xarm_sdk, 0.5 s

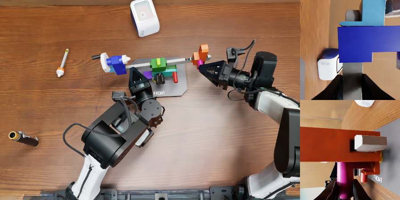R 400 -138 137, 40 89 -21, 4 -25 -97, 17. L 408 91 109, 94 34 -1, -1 6 100, 21. Camera 49 44 896, 31 -1 -95, -2 -100 0
right.set_servo_cartesian([399.6, -138.3, 137.1, -102.5, -7.7, -22.6])
right.set_gripper_position(144)
left.set_servo_cartesian([408.2, 91.0, 108.8, 90.5, 3.5, 110.1])
left.set_gripper_position(185)

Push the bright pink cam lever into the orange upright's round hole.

right.set_servo_cartesian([381.9, -132.9, 136.5, -100.3, -5.1, -19.3])
right.set_gripper_position(0)
left.set_servo_cartesian([408.0, 93.6, 108.8, 90.6, 3.2, 111.3])
left.set_gripper_position(0)
